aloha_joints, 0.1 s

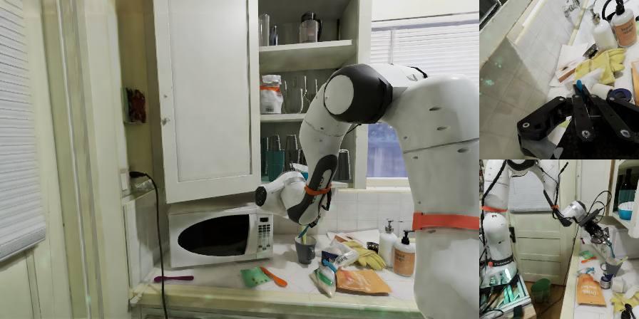R joints 2 13 -14 -127 -83 120 -4, 531 -299 230, 7 -91 -41, -78 21 -58, 6. Camera -74 448 563, 85 -52 -9, -53 -85 -2
[0.041, 0.233, -0.238, -2.212, -1.444, 2.099, -0.078, 0.07]

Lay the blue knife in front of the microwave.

[0.054, 0.168, -0.232, -2.260, -1.419, 2.053, -0.110, 0.00]
